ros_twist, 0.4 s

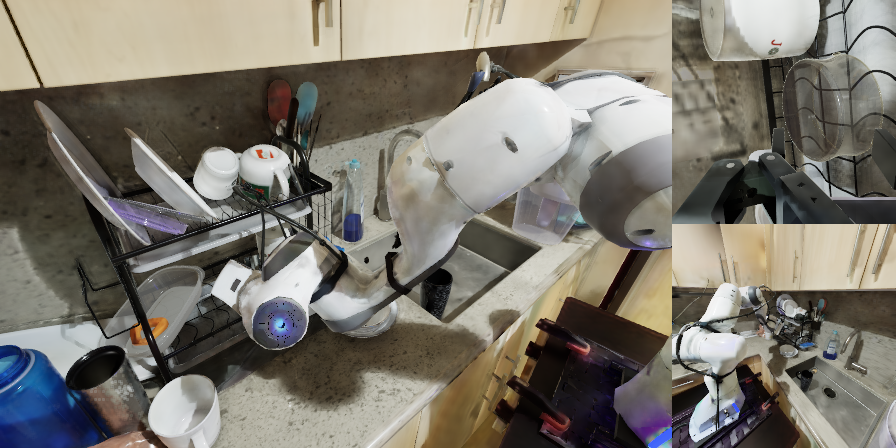R 737 299 138, 78 -39 -49, -45 21 -87, 61. Camera 221 601 633, 57 -64 -52, -76 -65 -2

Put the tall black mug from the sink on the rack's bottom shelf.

twist: {linear: {x: -0.157, y: -0.123, z: 0.052}, angular: {x: 0.59, y: -0.10, z: -0.30}}
gripper: {position: 0.061}
